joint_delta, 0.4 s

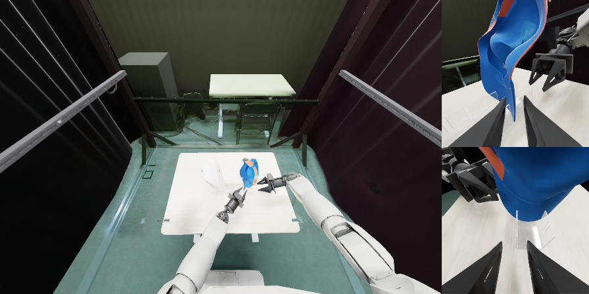R joints -24 -24 27 43 -6 26 77, 577 -194 74, 0 89 -46, 100 1 0, 39. L joints 1 4 -30 -63 -3 -30 8, 545 -88 101, 76 -64 3, -64 -76 -13, 28. Torso joints -170. Base. Camera 158 59 913, 68 -1 -74, -1 -100 0

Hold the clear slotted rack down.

R500500500500500500500501 L494504500486500501500502 B500500500
